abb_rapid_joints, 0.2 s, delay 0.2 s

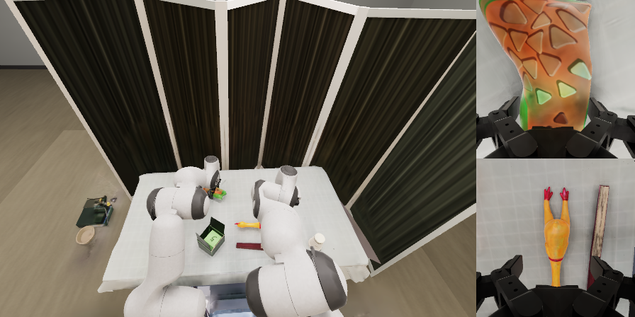R joints -60 -29 69 -143 34 127 29, 438 -178 201, 0 0 -100, -100 0 0, 85. L joints -1 42 -6 -99 6 141 -125, 662 178 16, 0 0 -100, 94 -34 0, 85. Camera -107 33 1150, 70 0 -72, 2 -100 3
T_ROB_R: MoveAbsJ [-60.2,-28.7,68.5,-143.3,34.2,126.7,28.7], vmax, fine, tool0;
T_ROB_R: g_MoveTo 84.7;
T_ROB_L: MoveAbsJ [-1.0,42.3,-6.2,-98.9,6.5,141.1,-125.4], vmax, fine, tool0;
T_ROB_L: g_MoveTo 84.7;

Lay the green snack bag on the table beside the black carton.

T_ROB_R: MoveAbsJ [-60.2,-28.6,68.5,-143.3,34.2,126.8,28.7], vmax, fine, tool0;
T_ROB_R: g_MoveTo 85.0;
T_ROB_L: MoveAbsJ [-0.8,42.3,-6.3,-98.9,6.3,140.5,-125.1], vmax, fine, tool0;
T_ROB_L: g_MoveTo 71.6;
